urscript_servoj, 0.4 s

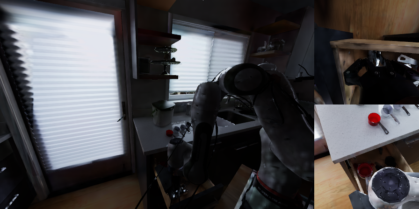R joints 30 27 6 -148 -3 173 143, 323 255 -140, -5 2 -100, 96 -27 -5, 44. Camera 36 606 525, 77 -58 -27, -60 -80 1
servoj([0.5282, 0.4724, 0.1018, -2.5802, -0.0519, 3.0251, 2.5022])
rq_move(131)

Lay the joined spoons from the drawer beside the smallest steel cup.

servoj([0.4725, 0.2714, 0.1634, -2.6376, -0.0106, 2.8748, 2.4722])
rq_move(246)
